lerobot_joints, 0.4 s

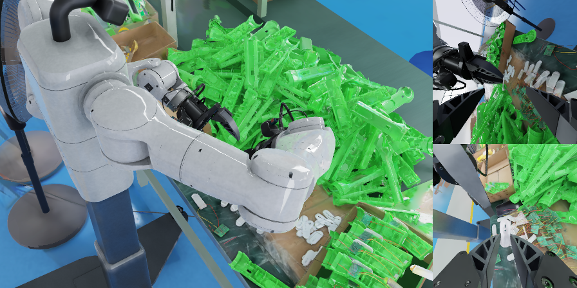R joints 2 -25 -31 -101 59 20 50, 327 -142 187, -15 65 -75, 94 -15 -32, 18. L joints 101 -69 -65 -125 58 -25 -49, 307 -75 205, 33 -82 -46, -36 34 -87, 90. Camera -205 -829 1141, 37 59 -71, 85 -53 0
{"right_j1.pos": 1.9, "right_j2.pos": -24.8, "right_j3.pos": -31.0, "right_j4.pos": -101.2, "right_j5.pos": 59.4, "right_j6.pos": 20.2, "right_j7.pos": 50.5, "right_grip.pos": 20, "left_j1.pos": 101.3, "left_j2.pos": -69.4, "left_j3.pos": -64.7, "left_j4.pos": -124.6, "left_j5.pos": 57.9, "left_j6.pos": -25.5, "left_j7.pos": -48.9, "left_grip.pos": 100}

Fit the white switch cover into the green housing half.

{"right_j1.pos": 1.9, "right_j2.pos": -24.8, "right_j3.pos": -31.0, "right_j4.pos": -101.2, "right_j5.pos": 59.4, "right_j6.pos": 20.2, "right_j7.pos": 50.5, "right_grip.pos": 15, "left_j1.pos": 100.9, "left_j2.pos": -69.4, "left_j3.pos": -64.3, "left_j4.pos": -124.6, "left_j5.pos": 57.8, "left_j6.pos": -25.4, "left_j7.pos": -48.9, "left_grip.pos": 98}
